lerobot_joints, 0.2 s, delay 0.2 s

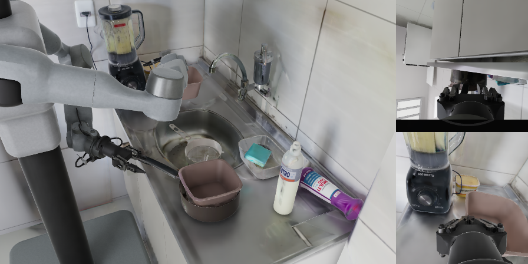R joints 14 73 -69 79 57 -18 -20, 512 255 122, 13 79 -60, 98 -3 18, 4. L joints 24 -58 84 -100 148 27 43, 301 -148 46, 60 -79 -10, 79 61 -9, 47. Camera 112 -1018 838, 32 74 -59, 92 -40 0
{"right_j1.pos": 14.1, "right_j2.pos": 72.6, "right_j3.pos": -68.5, "right_j4.pos": 78.8, "right_j5.pos": 56.6, "right_j6.pos": -17.6, "right_j7.pos": -19.5, "right_grip.pos": 4, "left_j1.pos": 23.6, "left_j2.pos": -58.5, "left_j3.pos": 84.1, "left_j4.pos": -100.5, "left_j5.pos": 148.5, "left_j6.pos": 27.0, "left_j7.pos": 43.0, "left_grip.pos": 52}

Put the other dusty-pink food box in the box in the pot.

{"right_j1.pos": 14.4, "right_j2.pos": 69.7, "right_j3.pos": -68.6, "right_j4.pos": 81.7, "right_j5.pos": 56.5, "right_j6.pos": -17.4, "right_j7.pos": -19.5, "right_grip.pos": 0, "left_j1.pos": 23.6, "left_j2.pos": -58.5, "left_j3.pos": 84.1, "left_j4.pos": -100.5, "left_j5.pos": 148.5, "left_j6.pos": 27.0, "left_j7.pos": 43.0, "left_grip.pos": 53}
